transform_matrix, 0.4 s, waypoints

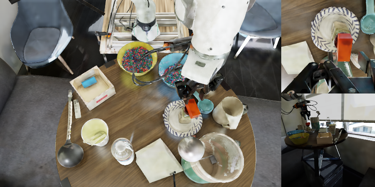R 651 136 185, 17 4 -98, -25 97 -1, 50. Camera 900 -31 719, -45 0 -89, 1 100 0
matrix: -0.954 -0.248 0.170 0.651 -0.246 0.969 0.038 0.136 -0.174 -0.005 -0.985 0.185; gripper: 0.050

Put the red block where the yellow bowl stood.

matrix: -0.954 -0.248 0.168 0.662 -0.243 0.969 0.049 0.144 -0.175 0.006 -0.985 0.128
